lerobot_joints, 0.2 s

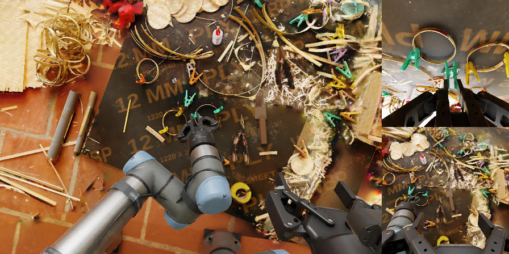R joints -72 -54 -110 -79 81 15, 374 -287 422, 48 -1 -88, -1 -100 1, 88. L joints -124 -108 -123 -13 121 124, 473 -81 89, 59 23 -78, -45 89 -8, 17. Camera 438 -109 763, 0 6 -100, 11 -99 -6
{"right_j1.pos": -72.0, "right_j2.pos": -54.4, "right_j3.pos": -109.7, "right_j4.pos": -78.6, "right_j5.pos": 81.2, "right_j6.pos": 15.4, "right_grip.pos": 100, "left_j1.pos": -123.6, "left_j2.pos": -108.4, "left_j3.pos": -123.4, "left_j4.pos": -13.1, "left_j5.pos": 120.6, "left_j6.pos": 124.3, "left_grip.pos": 19}

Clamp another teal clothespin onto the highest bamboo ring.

{"right_j1.pos": -72.0, "right_j2.pos": -54.4, "right_j3.pos": -109.7, "right_j4.pos": -78.6, "right_j5.pos": 81.2, "right_j6.pos": 15.4, "right_grip.pos": 100, "left_j1.pos": -128.3, "left_j2.pos": -111.1, "left_j3.pos": -122.9, "left_j4.pos": -12.5, "left_j5.pos": 129.2, "left_j6.pos": 127.8, "left_grip.pos": 0}
